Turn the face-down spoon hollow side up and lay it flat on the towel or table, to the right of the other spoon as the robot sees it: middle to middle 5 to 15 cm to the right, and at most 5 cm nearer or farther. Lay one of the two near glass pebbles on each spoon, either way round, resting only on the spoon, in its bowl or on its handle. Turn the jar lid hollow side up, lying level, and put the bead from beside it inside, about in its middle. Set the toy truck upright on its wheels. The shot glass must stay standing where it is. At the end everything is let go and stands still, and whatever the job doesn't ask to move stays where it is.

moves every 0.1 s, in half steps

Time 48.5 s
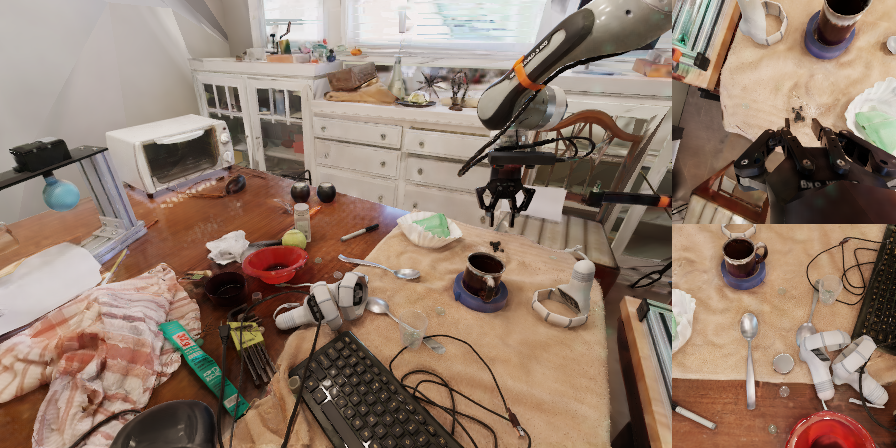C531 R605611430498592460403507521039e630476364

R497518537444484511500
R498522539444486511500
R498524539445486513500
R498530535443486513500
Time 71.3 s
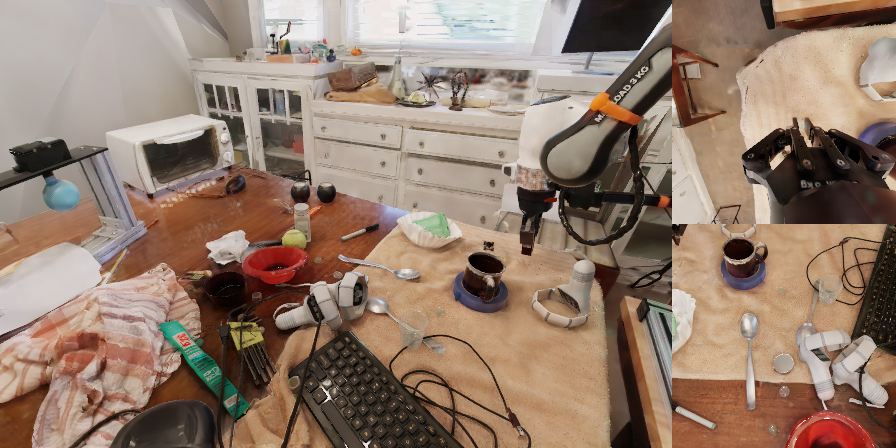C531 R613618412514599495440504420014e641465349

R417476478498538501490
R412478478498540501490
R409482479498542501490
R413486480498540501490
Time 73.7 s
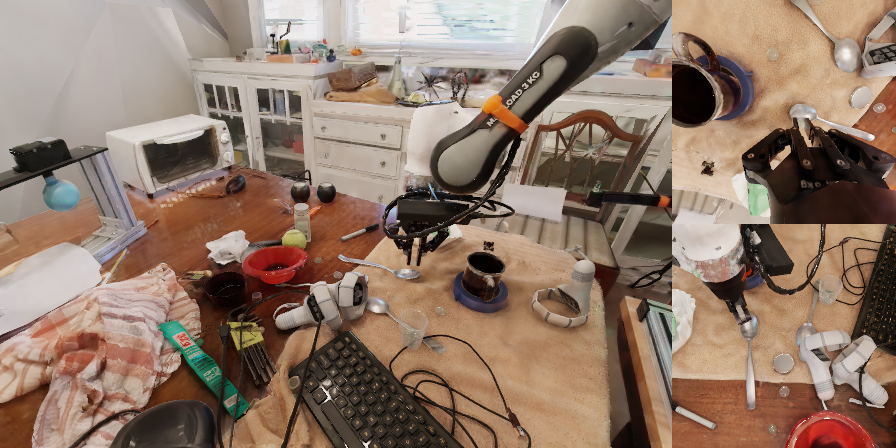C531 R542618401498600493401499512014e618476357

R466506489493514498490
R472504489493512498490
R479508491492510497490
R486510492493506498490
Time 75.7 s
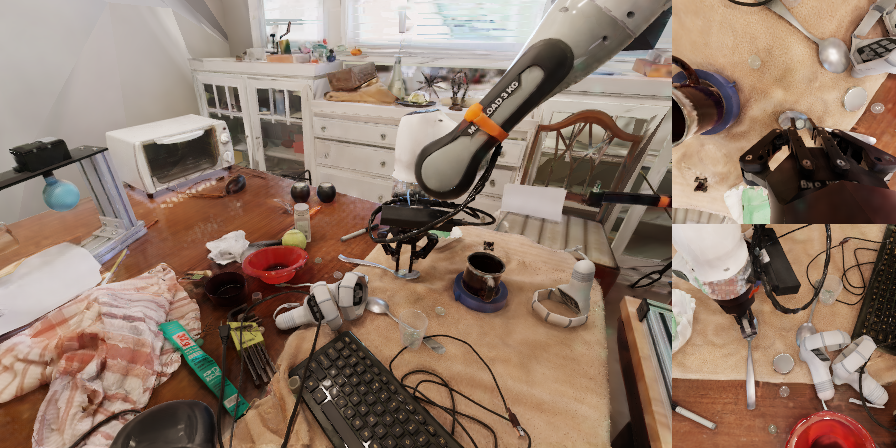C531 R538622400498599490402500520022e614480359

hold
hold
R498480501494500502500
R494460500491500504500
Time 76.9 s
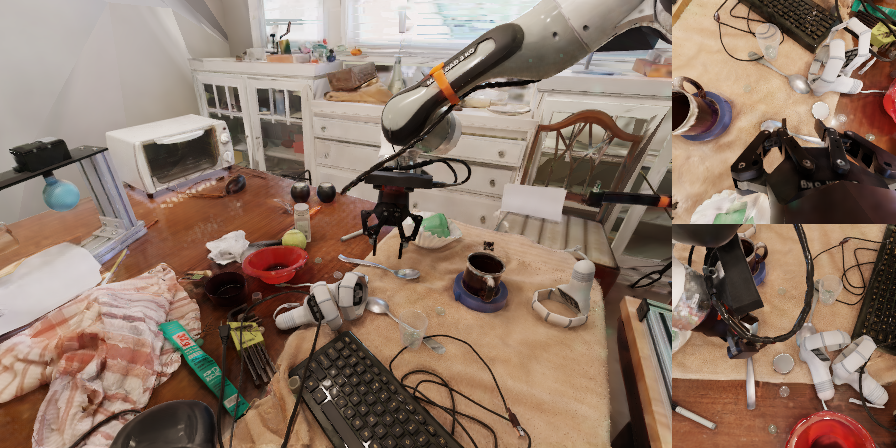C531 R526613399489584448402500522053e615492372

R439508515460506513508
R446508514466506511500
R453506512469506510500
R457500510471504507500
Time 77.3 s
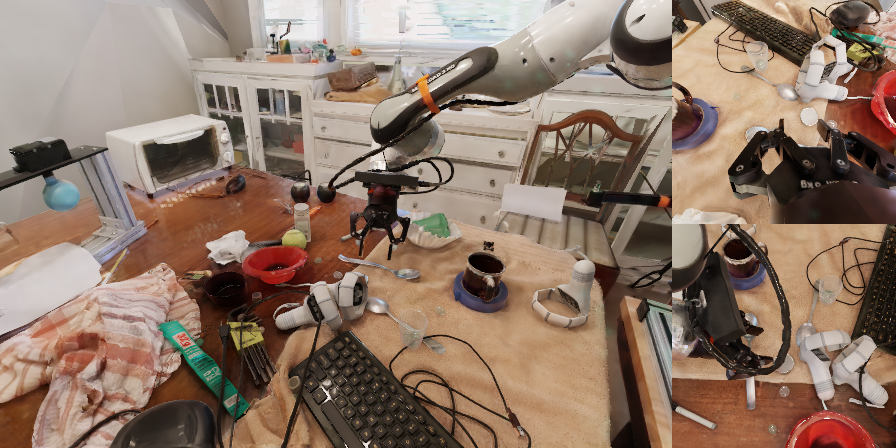C531 R519614399484573433403500523058e612505379

R461500511474504506500
R471500513481506505500
R475504512482506505500
R478504509482506505500
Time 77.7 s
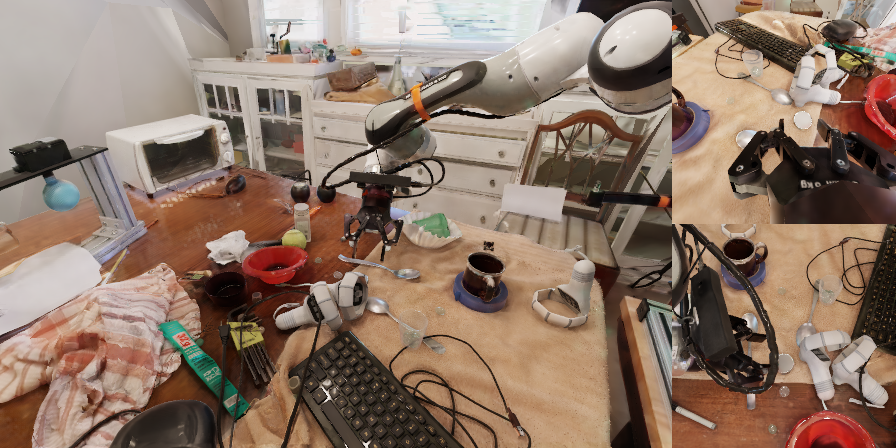C531 R516615399482566427403500523058e610513382

R478504504482506503500
R481506505482506503500
R484504508487506501500
R489502511492506501500
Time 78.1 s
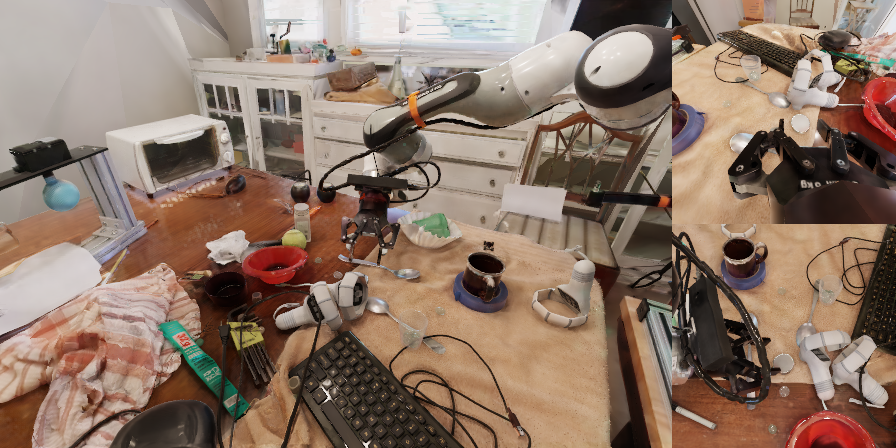C531 R514616398481560422403500523058e609519384

R492498512496506500500
R493494509
R495492508
R497492508
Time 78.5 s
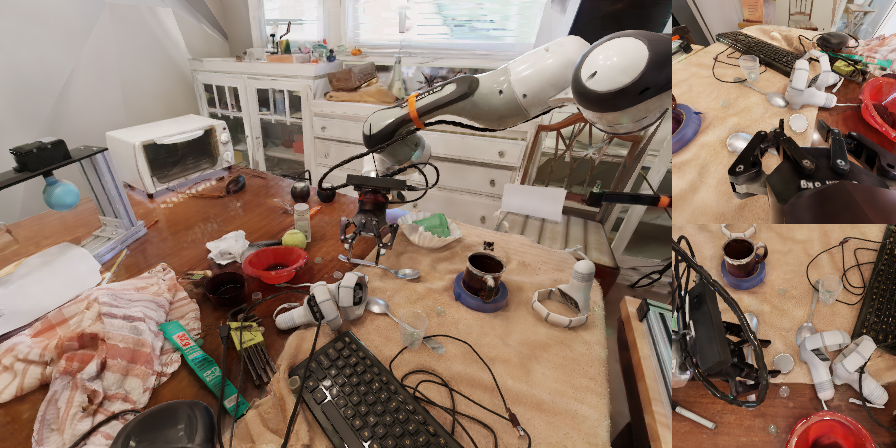C531 R513616398480559422403499524058e609521384

R499496509
R500498506
R501502504
hold
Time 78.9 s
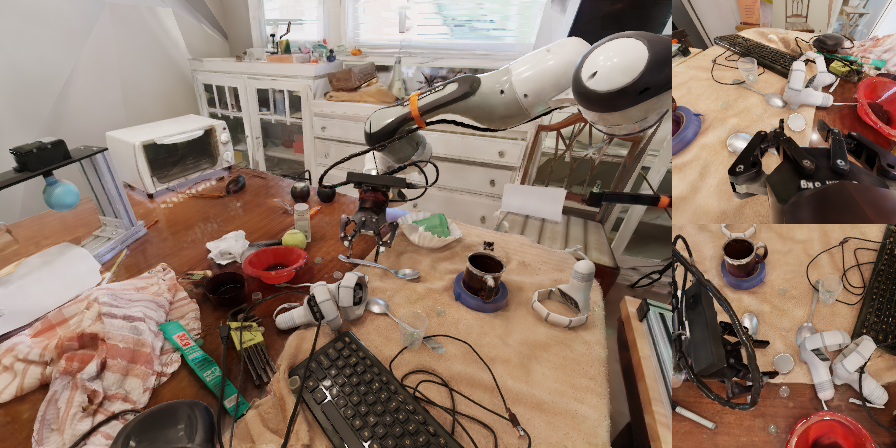C531 R513615399478558421404499526058e610522384

hold
hold
hold
hold
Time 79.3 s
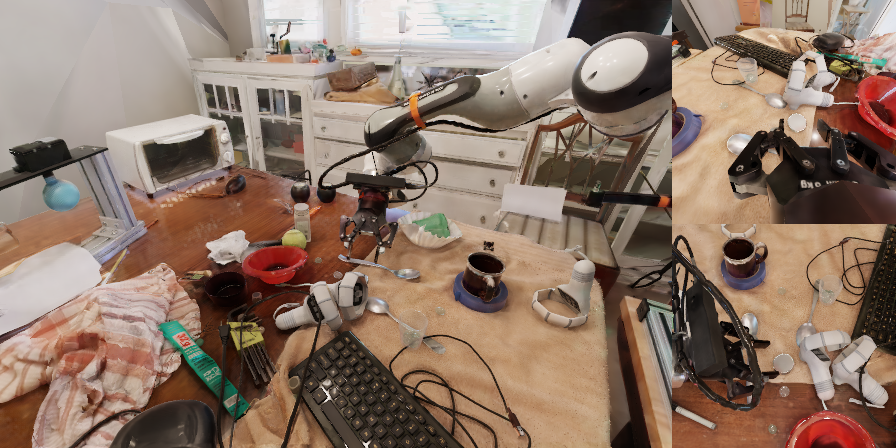C531 R513616399479558421403500526058e610522385

hold
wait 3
R496512484
R494522472
R493528466
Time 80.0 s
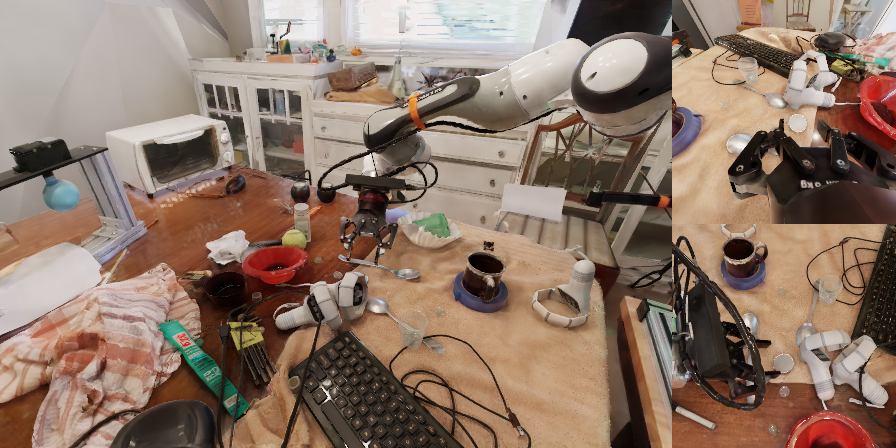C531 R513616398480558421403501525058e610522384

R493534464
R492534469
R492530473
R494524479
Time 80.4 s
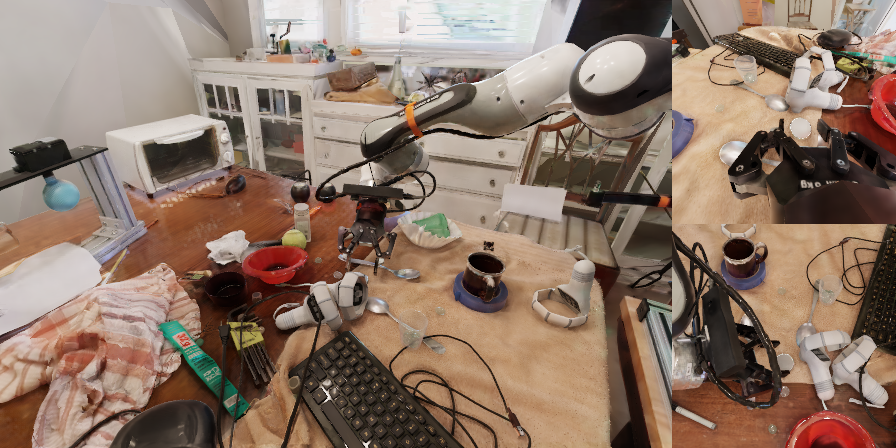C531 R512620393481558421403502525058e609523384

R494524485
R496524491
R495522493
R496524495
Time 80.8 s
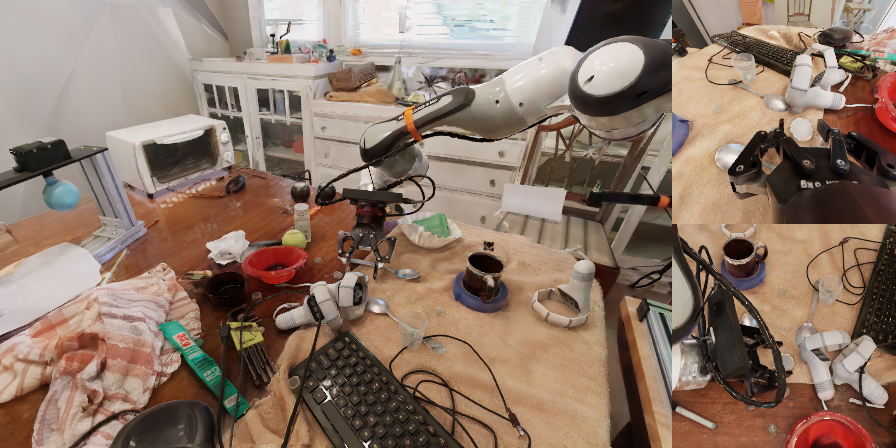C531 R512622392481558421403502525058e608523384

R496526495
R496522495504502505500
R496518495506500504500
R497514497506500504500
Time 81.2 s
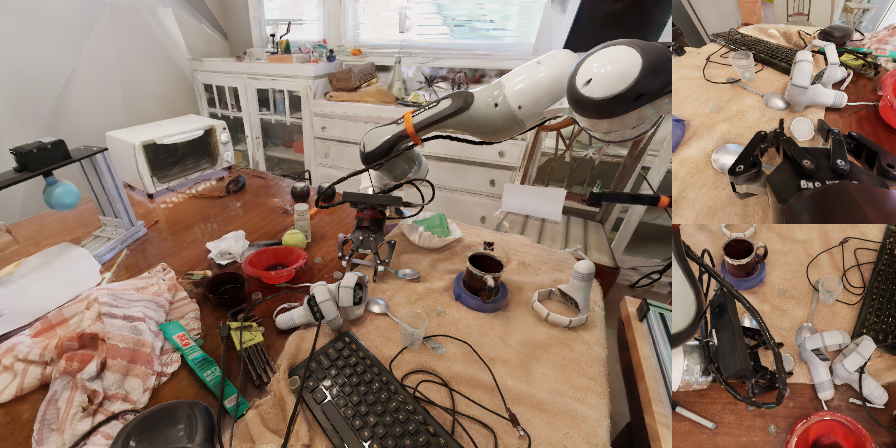C531 R512624392480557420403503526058e608524384

R497512497506500504460
R497512499506500504460
R499510498506500504460
R501508497503500503460
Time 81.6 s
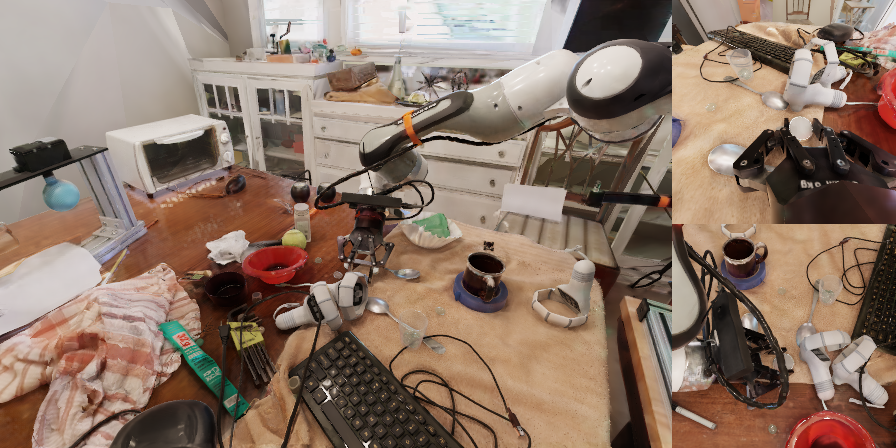C531 R511624392480558421403501526042e608524384

R503506497503500503460
R504506499503500501460
R504506499503500501460
R504506499
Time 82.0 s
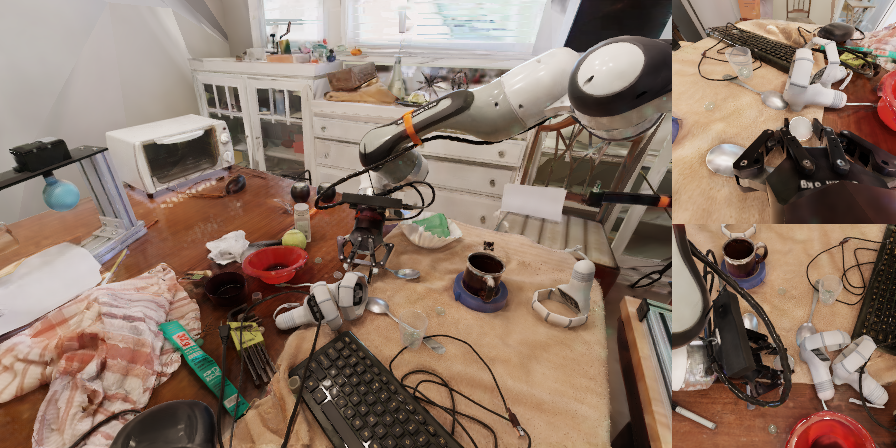C531 R511625392479559422403500525042e608523384

R504506499
R504504499
R504504499
R504504499
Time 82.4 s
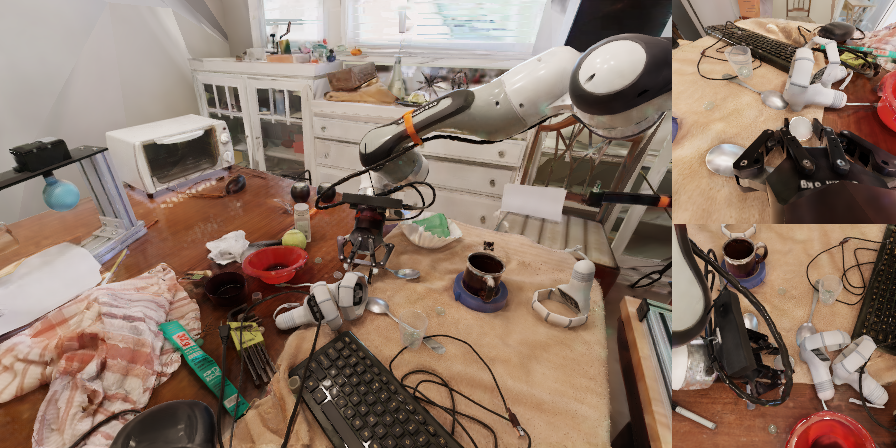C531 R511625392479560422403500525042e608522384

R504504499
R504504499
R504504500
R504504499
R504504499
R504504499
R504504499
R504504499
R504504499
R504504500
R504504499
R504504499
R507482502501500497490
R510460505506500498490
R514440510513500495490
R518420514517500494490
R518426513520480518490
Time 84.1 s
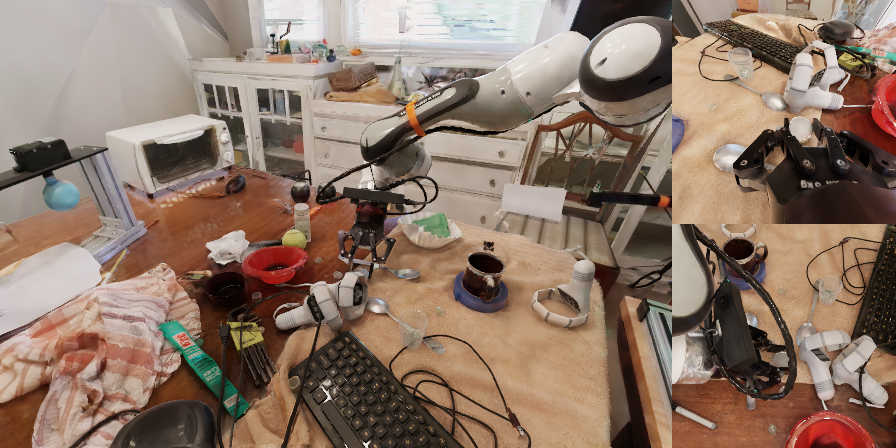C531 R511620393479564426403497525042e610516383

R516444509522460541490
R515466505524434568490
R509480501524420585490
R504484500524410596490
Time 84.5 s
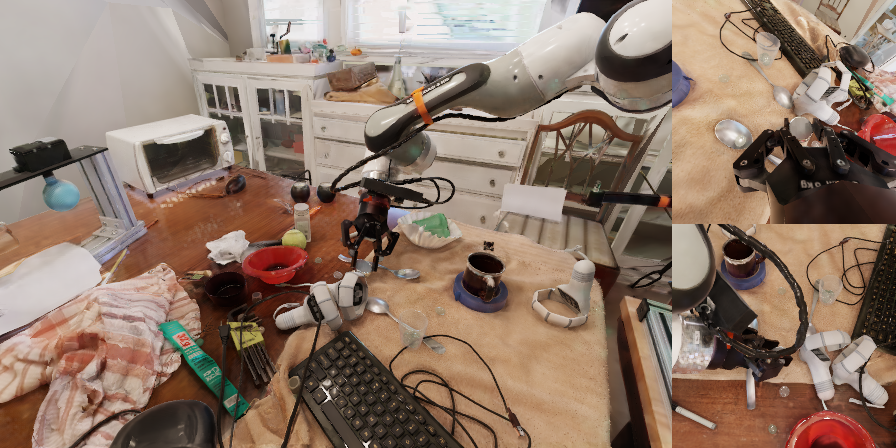C531 R514616393481567429407465491042e613511383

R497484503523408600490
R493484505523406605490
R490486506523406605490
R488486509524406607490
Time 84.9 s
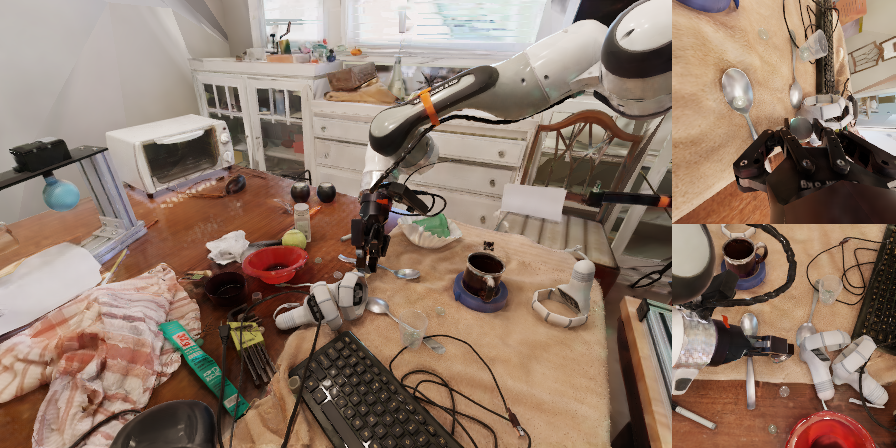C531 R515616392482568428443434452042e616513385

R489486511524406607490
R488486513524406607490
R488484513524406607490
R489486515522406607490
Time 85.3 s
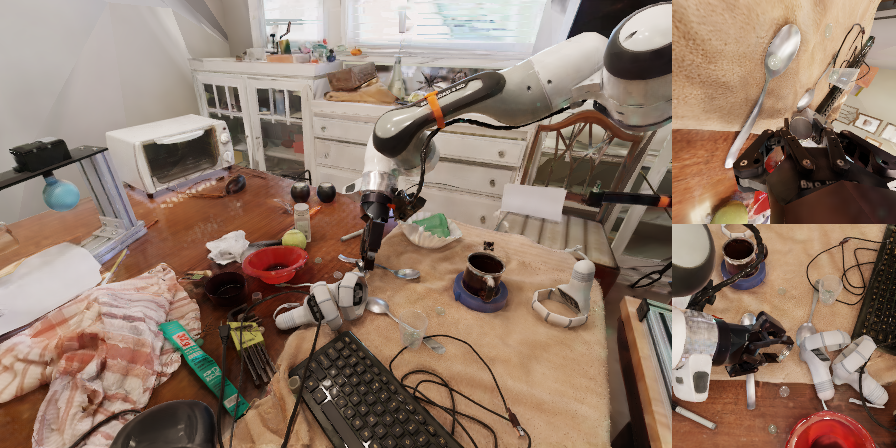C531 R514616392483568429521432430042e621517389

R489486515522406607490
R489486517522406607490e522544519
R490486519522408607490e522546517
R491484523521414599490
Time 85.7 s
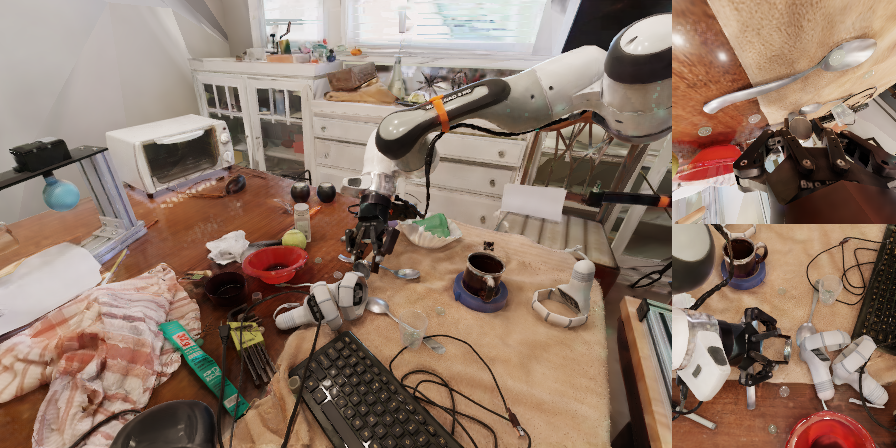C531 R514617391482568429580467449042e624521391

R491484523518422592490
R495492515502448566490
R497500508484472542490
R500508504473488525490
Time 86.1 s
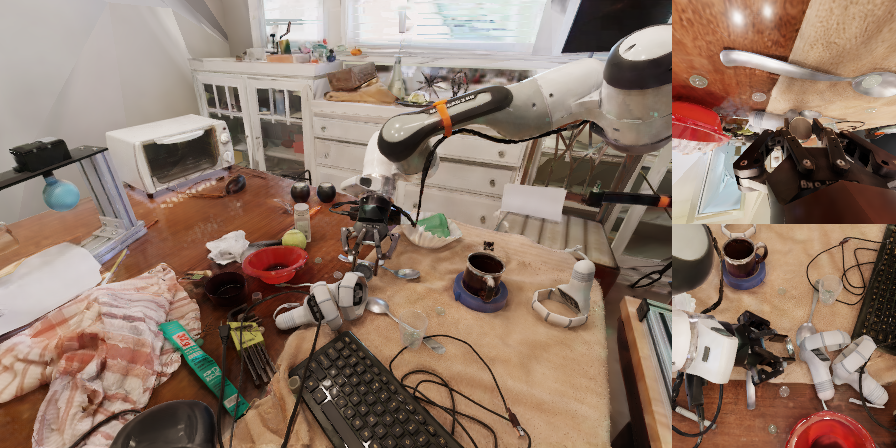C531 R513618389481565426596497473042e626526392

R499510509470496516490
R496504512468500512490
R493496515471502509490
R493492520478504509490
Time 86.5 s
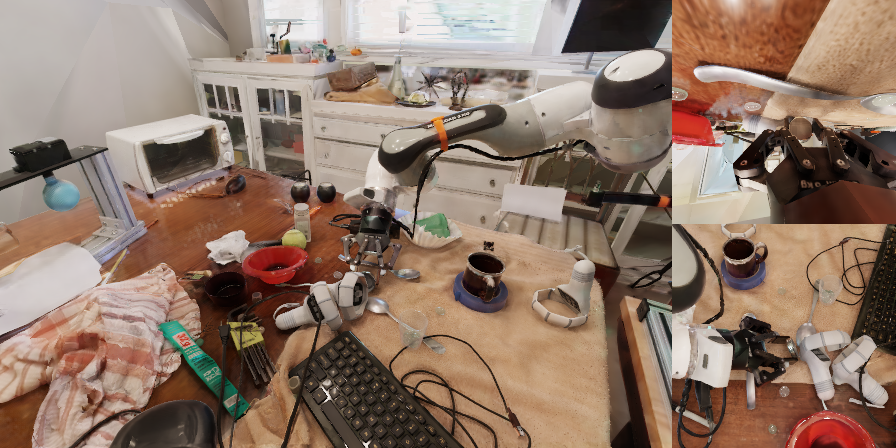C531 R514622387480556420597499475042e626534393

R491492523481504507490
R493492522485502506490
R494488524486502503490e481524495
R494488524490502502490e481518495
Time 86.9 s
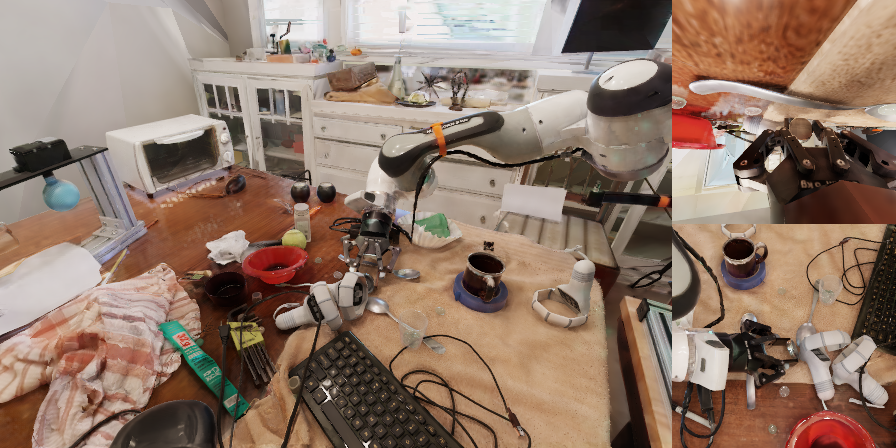C531 R514623387478553418597500474042e626537393

R497488525492500501490
R499488524494500500515
R499488524494500500515
R499488524494500500515
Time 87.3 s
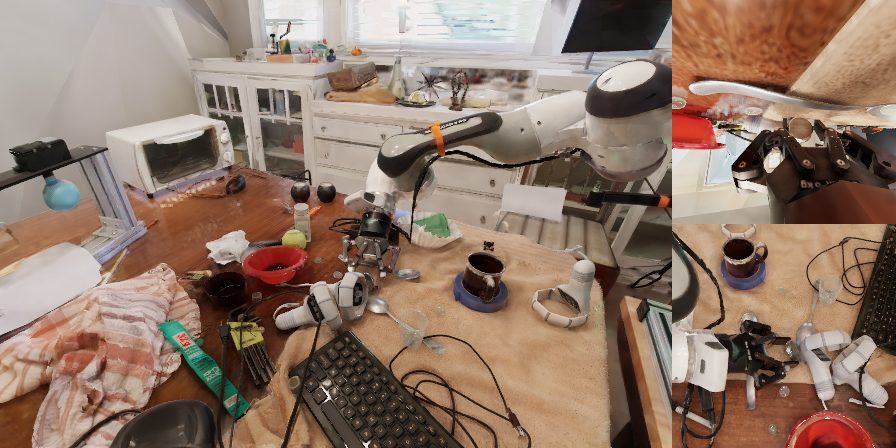C531 R513623387478552417597500474047e625537393

R499488526494500502509
R498490529
R498492529
R500494523
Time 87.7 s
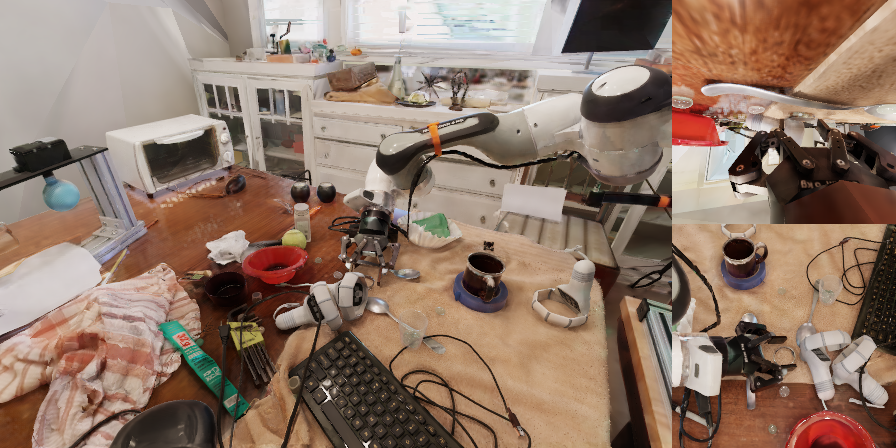C531 R513622389478549416597500475057e623539393

R501496513
R500498504
hold
R499500496
hold
